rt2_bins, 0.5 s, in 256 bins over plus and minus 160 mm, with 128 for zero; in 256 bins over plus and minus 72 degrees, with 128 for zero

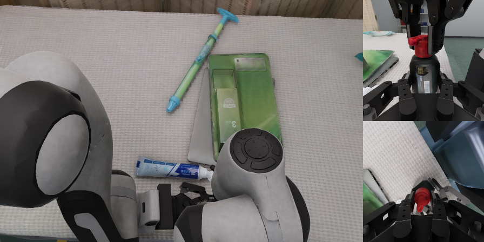R 262 -56 112, -1 1 -100, -87 49 1, 27. L 259 -46 43, 16 -95 -26, -99 -16 0, 45. Camera 103 26 840, 44 4 -90, 9 -100 0

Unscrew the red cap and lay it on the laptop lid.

0 128 128 128 128 128 224 255 128 128 128 128 128 128 240
